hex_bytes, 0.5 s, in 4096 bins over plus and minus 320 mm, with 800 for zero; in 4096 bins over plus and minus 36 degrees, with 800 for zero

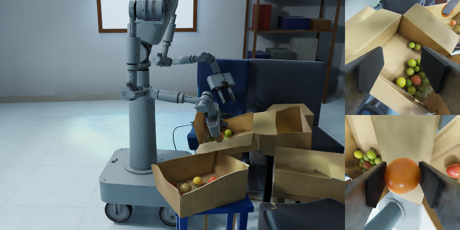R 248 752 1731, 28 86 43, -13 48 -87, 46. L 337 652 2045, 29 68 -67, -94 7 -34, 57. Base. Head -24 71. Camera 1027, 0 34 94, 100 0 0

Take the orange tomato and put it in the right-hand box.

776B8B7DA5467A88BB7F07047016BFB8059726A5FA800800800800800
